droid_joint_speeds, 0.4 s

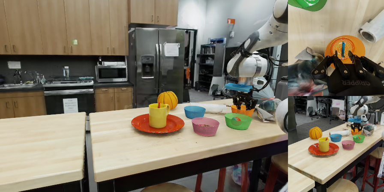R joints -46 8 1 -124 0 133 55, 393 -393 17, 0 0 -100, 99 -17 0, 48. Camera -53 635 337, 79 -57 -22, -59 -81 -1

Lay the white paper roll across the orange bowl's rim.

[0.00, -0.10, 0.00, 0.06, 0.00, -0.17, 0.00, 0.37]
